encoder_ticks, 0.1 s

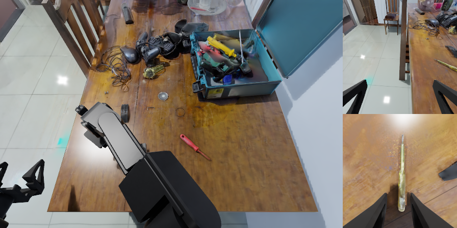R joints -51 -1 51 -44 -36 18 74, 658 22 48, 9 14 -99, 79 -62 -1, 35. L joints -4 -4 2 105 5 0 -31, 557 230 115, 94 1 -35, 2 -100 1, 99. Torso joints 20. Base. Camera 421 -180 611, 49 -2 -87, -5 -100 0
1469,2034,2630,1543,1642,2248,2895,35,2000,2005,2069,3241,2101,2052,1691,99,20,0,0,2048

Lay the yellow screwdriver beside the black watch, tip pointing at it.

1456,2033,2656,1560,1626,2246,2885,36,2000,2005,2069,3241,2101,2052,1691,99,20,0,0,2048
